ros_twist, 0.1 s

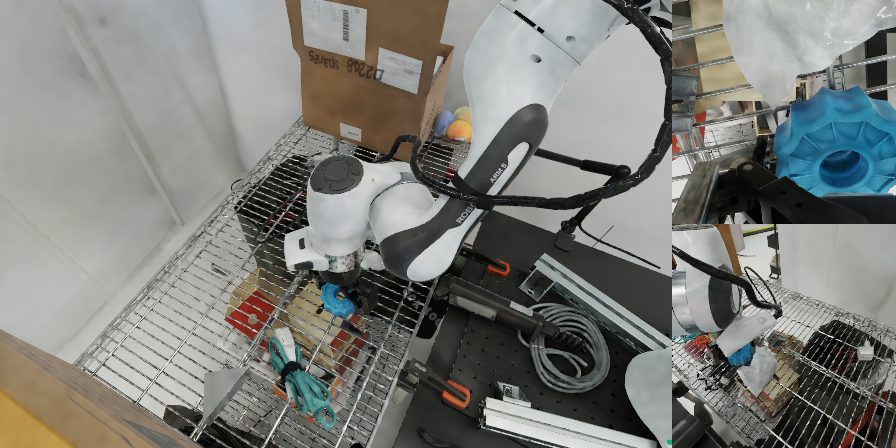R 531 71 7, -3 -1 -100, -99 13 3, 88. Camera 366 364 693, 31 -52 -79, -86 -51 0

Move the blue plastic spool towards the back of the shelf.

twist: {linear: {x: 0.000, y: 0.000, z: 0.000}, angular: {x: 0.00, y: 0.00, z: 0.00}}
gripper: {position: 0.088}
